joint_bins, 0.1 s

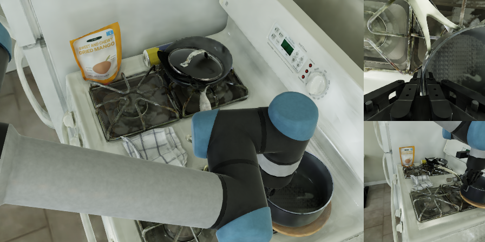R joints -198 -58 84 -116 -90 -115, 687 -86 118, 0 0 -100, 99 12 0, 3. Camera 385 -363 866, 23 56 -79, 92 -38 0

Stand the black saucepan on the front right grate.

128 127 126 131 128 128 0
